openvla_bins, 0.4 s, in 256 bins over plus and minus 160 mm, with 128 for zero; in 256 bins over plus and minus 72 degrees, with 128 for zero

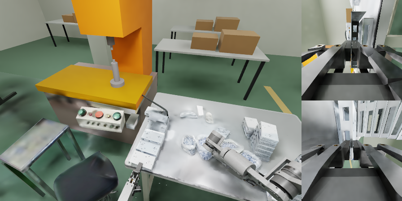R 585 435 719, 83 55 -8, 35 -63 -69, 7. L -59 364 794, 34 -57 75, -1 79 61, 2. Base. Camera 828, 0 -79 -61

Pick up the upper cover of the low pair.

128 128 128 128 128 128 0 129 127 128 128 128 128 0 128 128 128
